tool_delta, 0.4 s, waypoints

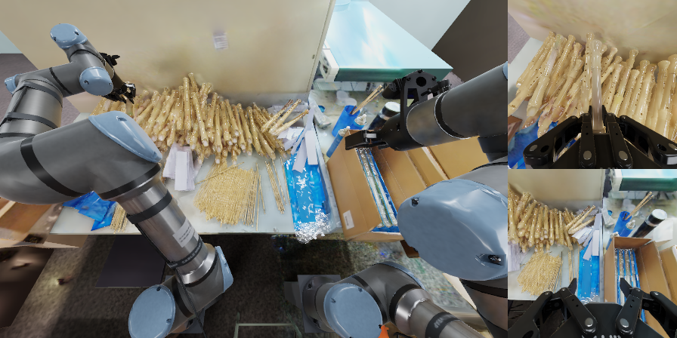R 297 351 299, -1 89 46, 100 0 3, 87. L -585 489 691, -14 93 33, 92 0 39, 22. Camera 761, 0 84 54, 100 0 0

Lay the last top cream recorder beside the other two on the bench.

R500500500500500500501 L371424444494497517478
